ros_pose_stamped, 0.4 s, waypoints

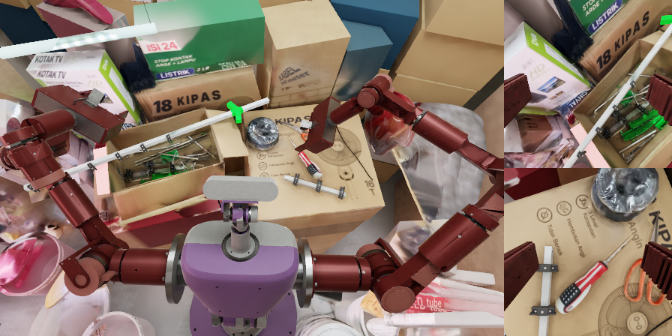R 448 -191 232, 19 41 -89, 97 -23 10, 81. L 380 376 453, 79 -1 -61, -33 -85 -40, 92. Camera -118 -23 1027, 48 0 -88, 3 -100 1
right_pose: {position: {x: 0.4479, y: -0.1912, z: 0.2316}, orientation: {x: -0.757, y: -0.611, z: -0.207, w: 0.103}}
right_gripper: {position: 0.0806}
left_pose: {position: {x: 0.3798, y: 0.3762, z: 0.4531}, orientation: {x: -0.864, y: 0.245, z: -0.424, w: 0.113}}
left_gripper: {position: 0.0920}

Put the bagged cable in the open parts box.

right_pose: {position: {x: 0.5409, y: -0.0874, z: 0.1489}, orientation: {x: -0.637, y: -0.713, z: -0.183, w: 0.227}}
right_gripper: {position: 0.0803}
left_pose: {position: {x: 0.3797, y: 0.3762, z: 0.4532}, orientation: {x: -0.865, y: 0.245, z: -0.424, w: 0.113}}
